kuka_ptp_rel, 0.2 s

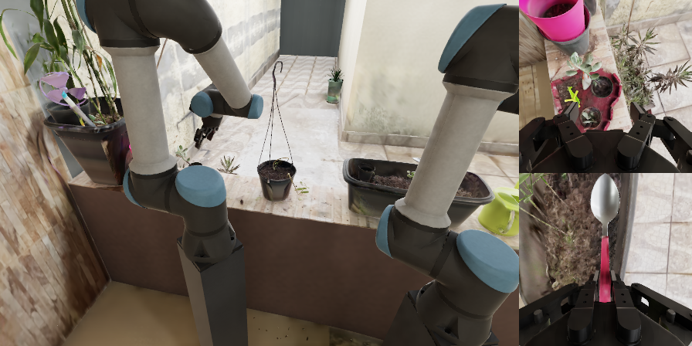R joints -227 -79 105 -109 -87 -120, 522 -395 206, -8 10 -99, 99 8 -7, 14. L joints -239 -86 132 -139 -65 -83, 423 533 191, 7 41 -91, 99 -15 0, 75. Camera -499 12 712, 80 25 -55, 29 -96 0

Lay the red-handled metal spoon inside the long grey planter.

R: PTP_REL {A1 -0.67, A2 -0.87, A3 2.35, A4 -2.08, A5 0.11, A6 1.25}
R: GRIP(0.0)
L: GRIP(74.9)
